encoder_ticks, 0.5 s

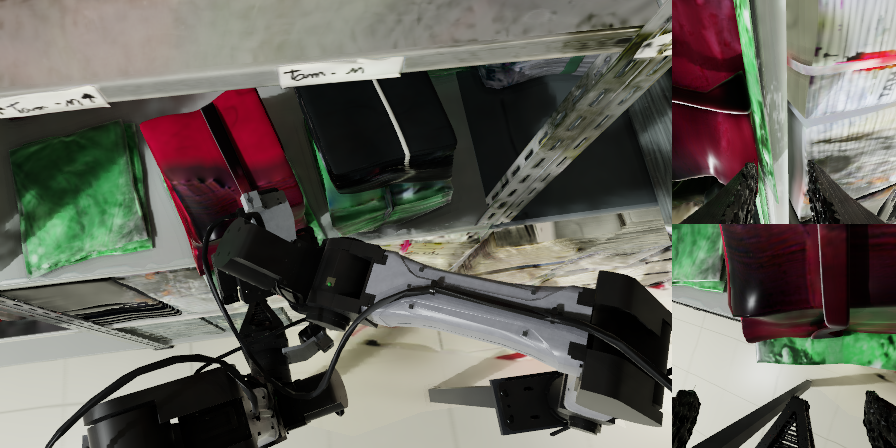R joints 64 109 87 -32 11 50, 243 124 145, 41 43 -80, 27 -90 -35, 94. L joints -78 111 21 14 -72 18, 199 140 11, 94 12 -31, -32 1 -95, 31. Camera 54 33 824, 31 -4 -95, -13 -99 0
2780,3293,3033,1689,2169,2613,94,1162,3306,2291,2205,1226,2251,31

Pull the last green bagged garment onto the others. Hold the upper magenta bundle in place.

2785,3315,3038,1695,2186,2629,94,1166,3324,2298,2284,1185,2268,32
